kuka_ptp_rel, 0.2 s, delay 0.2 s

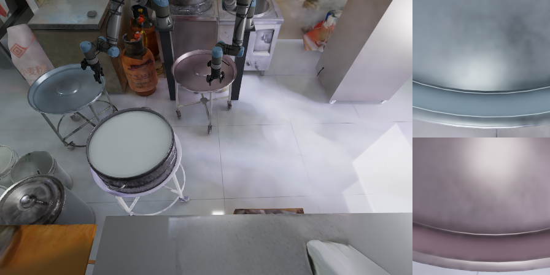R joints 75 -145 -113 -10 90 146, -481 -83 -129, 0 0 -100, 32 -95 0, 87. L joints 54 -147 -90 -33 92 51, -467 843 -96, 0 0 -100, 100 5 0, 88. Camera -1945 28 1188, 57 -2 -82, -1 -100 1

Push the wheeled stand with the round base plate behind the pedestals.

R: PTP_REL {A1 -0.29, A2 -2.49, A3 0.69, A4 1.81, A5 0.00, A6 -0.12}
L: PTP_REL {A1 -0.39, A2 -2.32, A3 1.78, A4 0.50, A5 0.00, A6 -0.40}
